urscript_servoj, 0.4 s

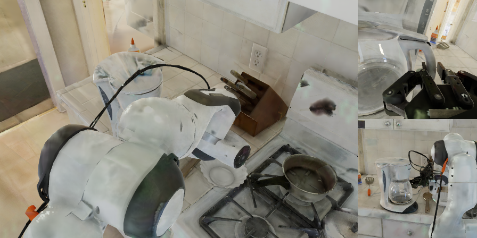R joints -1 20 4 -114 97 119 38, 676 225 126, 38 89 -23, 92 -35 16, 29. Camera 18 -226 816, 62 40 -68, 55 -84 0
servoj([-0.0224, 0.3449, 0.0748, -1.9851, 1.7003, 2.0782, 0.6625])
rq_move(170)

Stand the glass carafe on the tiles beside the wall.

servoj([-0.0170, 0.2310, 0.0890, -2.1465, 1.9187, 2.2233, 0.5541])
rq_move(255)
